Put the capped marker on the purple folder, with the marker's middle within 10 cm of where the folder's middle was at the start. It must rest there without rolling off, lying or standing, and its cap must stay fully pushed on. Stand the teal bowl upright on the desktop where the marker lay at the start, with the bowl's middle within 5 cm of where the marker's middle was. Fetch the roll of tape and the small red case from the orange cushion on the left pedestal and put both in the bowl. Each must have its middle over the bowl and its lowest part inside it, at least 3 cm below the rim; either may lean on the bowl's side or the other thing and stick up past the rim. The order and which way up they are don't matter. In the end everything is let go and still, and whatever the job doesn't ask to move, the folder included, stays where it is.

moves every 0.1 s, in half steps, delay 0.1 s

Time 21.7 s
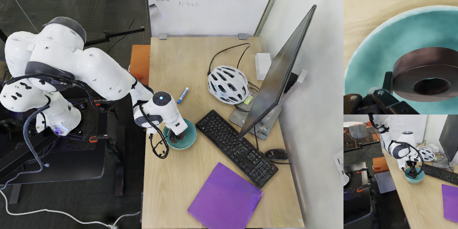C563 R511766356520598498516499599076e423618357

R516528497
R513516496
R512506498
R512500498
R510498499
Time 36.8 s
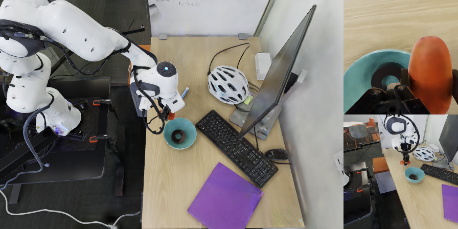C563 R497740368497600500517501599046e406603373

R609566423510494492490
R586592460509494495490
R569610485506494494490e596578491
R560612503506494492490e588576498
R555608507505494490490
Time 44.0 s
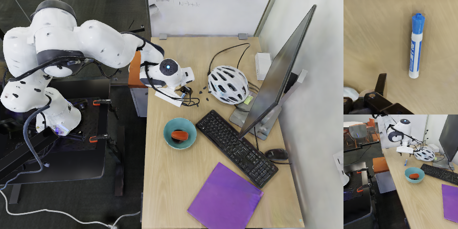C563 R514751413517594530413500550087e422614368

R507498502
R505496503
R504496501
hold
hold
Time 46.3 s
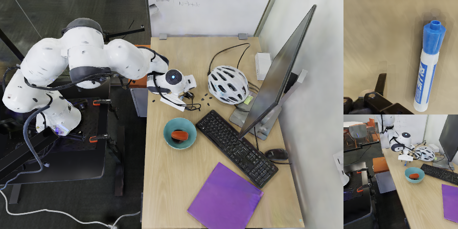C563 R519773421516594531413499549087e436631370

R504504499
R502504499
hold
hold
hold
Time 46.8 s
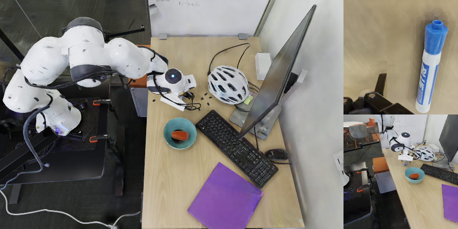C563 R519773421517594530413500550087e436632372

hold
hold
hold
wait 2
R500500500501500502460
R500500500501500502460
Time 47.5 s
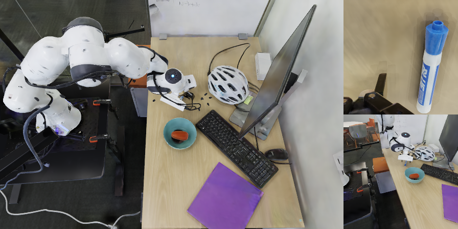C563 R520774420517594530414500550086e436632372

R500500500501500502460
R498500501501500502460
R498500501501500502460
R498500501501500502460
R498500501501498502460
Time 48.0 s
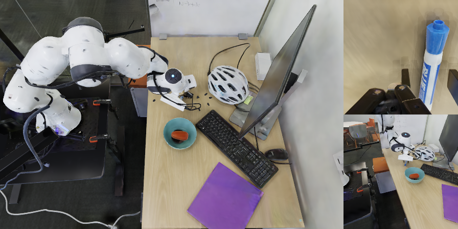C563 R520773420518594530414500550040e436632372

R498500501501498502465
R497500499501498502475
R497500499500498500484
R497500499500498500484
R498500501500500500484
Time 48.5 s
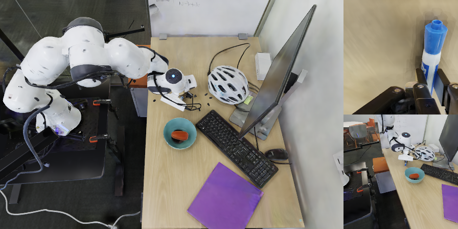C563 R520774420517594530414500550016e436631372

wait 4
R496478501
R496454501
R497408499
R496366495
R496344476498506501490
R492340458497510503490
R492376427496520506490
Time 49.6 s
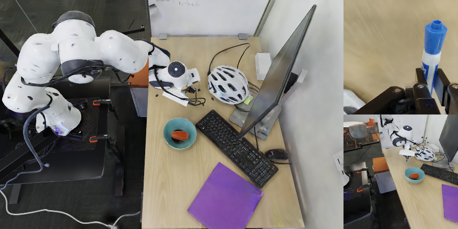C563 R523759421518593531413500550016e431624370

R496410402494528506490
R507450371494538508490
R517476349494544508490
R525488335496550508490
R534490332497552505490
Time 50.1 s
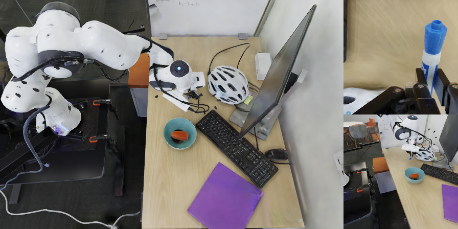C563 R527746399519595523424499565016e423615367

R544486335497554505490
R549484340499554503490
R553486343499552503490
R558490345500552500490
R559496343502552499490
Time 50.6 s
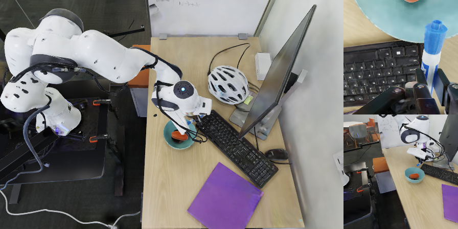C563 R533745366522597513448500586016e423616362

R563500342502552499490
R565502341501552497490
R566502340501554497490
R569502342503554495490
R571504341502552493490
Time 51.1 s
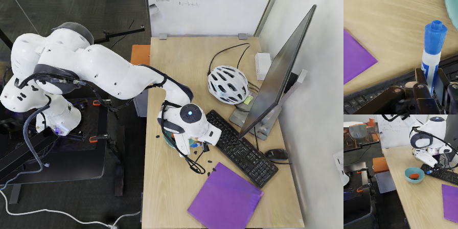C563 R541744333525597503478502598016e427622357

R573504340504552492490
R574504338503552491490
R575504340503552491490
R577504339504550488490
R572512357504544488490
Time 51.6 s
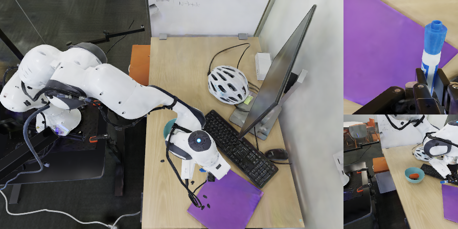C563 R549744301528596494511503599016e433634349

R571520373504540488490
R562548407502530489490
R556572435503524491490
R546592468501514491490
R539602485502508493490
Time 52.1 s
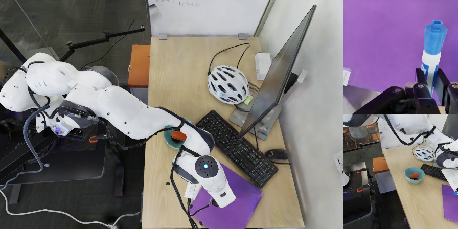C563 R555750280530595489532501595016e438651342

R534594495500504494490
R533582497499504492490
R531562498499504492490
R528548497499502490490
R528532497499502490490
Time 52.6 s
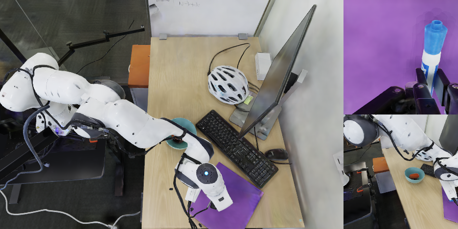C563 R556768279528595489533501594016e440666340

R526524495499502490490
R525512498499502490490
R525504498499502490490
R522500501501502491490
R520500502501502491490
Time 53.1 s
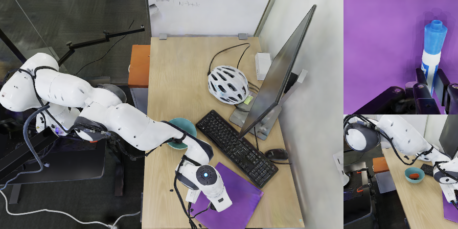C563 R557772278529595488533501594016e440671340

R520500502501502491490
R518500502501502491490
R516500503500502494490
R511500502
R508500504
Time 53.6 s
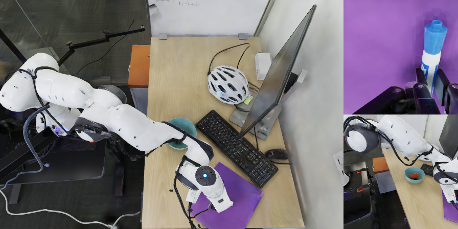C563 R559772278531594489535500594016e440673340

R505500503
hold
hold
hold
hold
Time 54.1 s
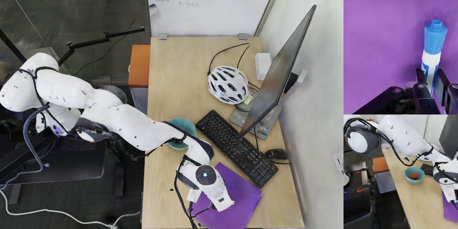C563 R560772279532594489535499594016e441673340

hold
hold
hold
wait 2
R498500501500500500540
R498498501500500500540
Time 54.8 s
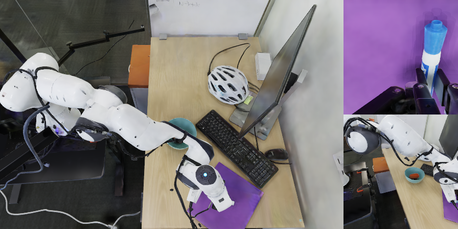C563 R560772278532594488535500594016e441673340

R498498501500500500540
R498498501500500500540
R498478501500500500540
R498456501500500500540
R494414506501498502534
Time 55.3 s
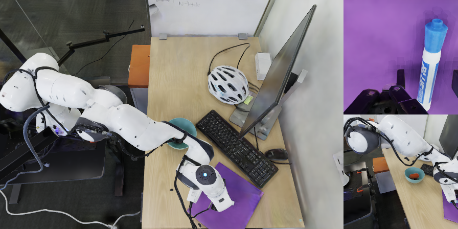C563 R560771278532594488535500594058e441672340

R487376513501498504525
R465362535505494509515
R443364555508490516506
R407396588512482523500
R381426612514476529500
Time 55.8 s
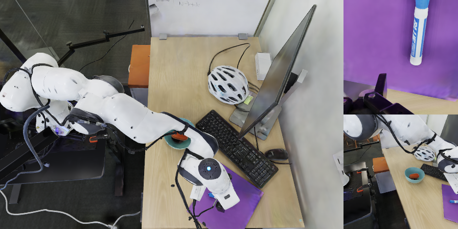C563 R562751280534593488533500594087e439658342

R360458636517470532500
R347476653518466534500
R340482664520464533500
R338480664520462533500
R337478662521462531500
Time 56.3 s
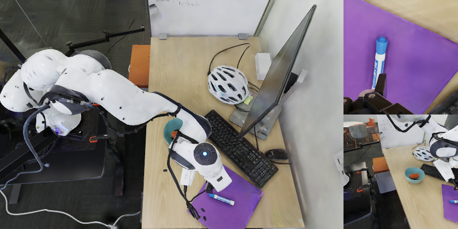C563 R545745300520598501518496598087e433635348

R340474657520460529500
R354492642517464524500
R368508629515468520500
R395540603511474515500
R417564585508480512500
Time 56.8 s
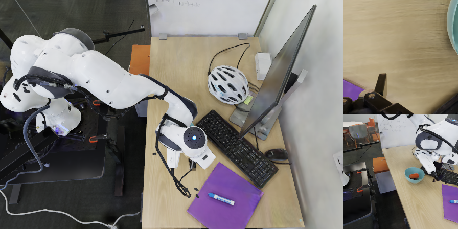C563 R523747325504599515500485599087e425622353

R444570559504486507500
R469568540503490503500
R486556526502494499500
R498546520
R503532516
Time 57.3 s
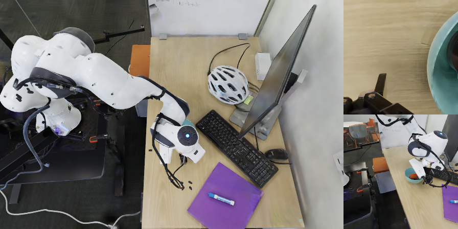C563 R514759334498598518495482598087e426622354

R503524516
R504510513
R506502513
R506498511
R506496511
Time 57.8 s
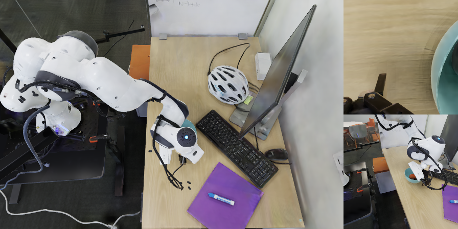C563 R514764334498598518496482598087e428625353

R506496511
R506496511
R503496509
R502496506
hold
hold
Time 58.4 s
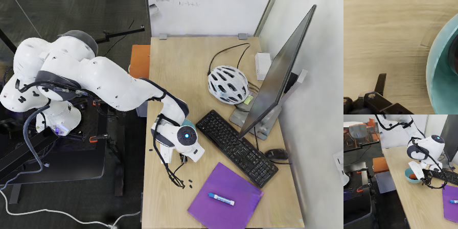C563 R515764336499598518494482598087e428625354

R497498499
R497498499
hold
hold
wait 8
R498498501498500501460
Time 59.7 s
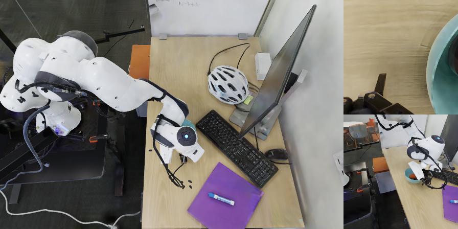C563 R515764336499598519494481598087e428625353

R498498501498500501460
R498500501498500501460
R500500500498500501460
R500502500498500501460
R500502500498500501460
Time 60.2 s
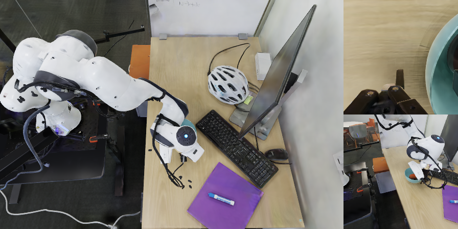C563 R514763336499598518493481598050e428624353

R499502498498500501460
R499500498498500501465
R499500496498500501475
R499500496498500501485
R499500496498500501495
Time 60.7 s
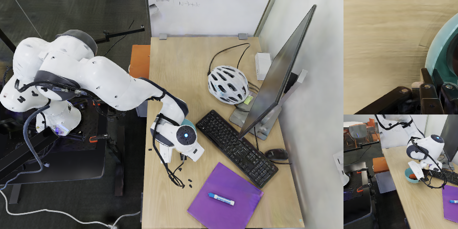C563 R515763336499598518493482598004e428624354

hold
hold
hold
hold
hold
hold
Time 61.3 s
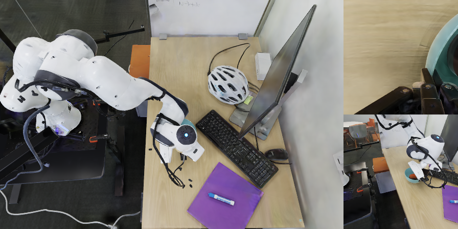C563 R515763336499598518493482598004e428624354

hold
R500480500
R501460502
R503436520
R502418544
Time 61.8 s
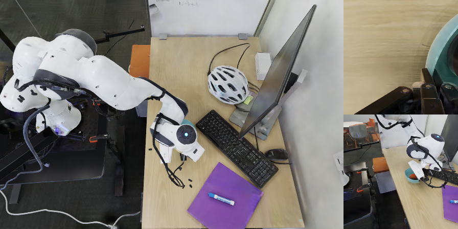C563 R515762335499599516493484598004e427623354

R502426588
R502440624506500504496
R502462657506498504496
R504478674506498504496
R506488680
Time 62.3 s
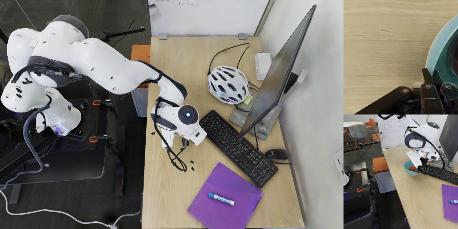C563 R517752352500599516493484598004e424617361

R511490676
R515492670
R518492665
R517504644
R518520627
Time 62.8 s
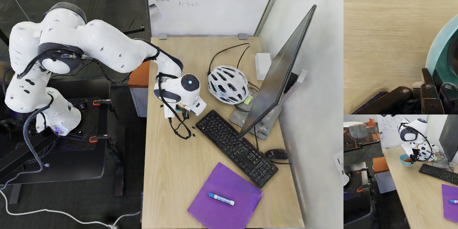C563 R518752385498599517493483598004e425617372

R517540587
R517556557
R518560530
R522556514
R525542511
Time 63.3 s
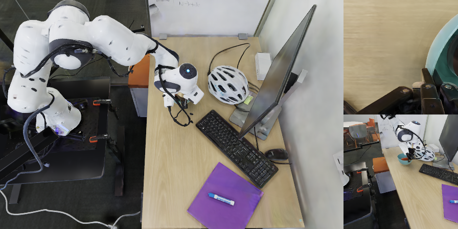C563 R517758398498599516493484598004e427619378

R527532512
R527518512
R527510512
R525506513
R523508513
